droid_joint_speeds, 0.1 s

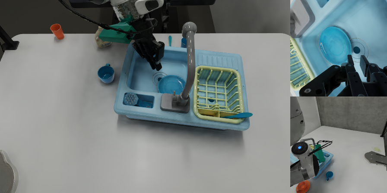R joints -28 44 6 -134 -70 207 -88, 500 20 96, 37 38 -85, -60 -61 -53, 20. Camera 867 -19 590, -46 0 -89, 1 100 0

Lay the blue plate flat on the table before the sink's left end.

[0.01, 0.19, 0.07, 0.12, 0.22, -0.02, -0.19, 0.77]
